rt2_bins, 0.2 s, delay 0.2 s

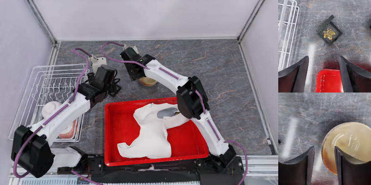R 443 49 70, 57 10 -82, 34 -93 12, 40. L 324 198 167, 74 14 -65, 18 -98 0, 55. Camera -152 15 957, 48 3 -87, 0 -100 -3

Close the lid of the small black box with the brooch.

0 120 113 137 129 128 131 134 137 131 124 124 134 144 92
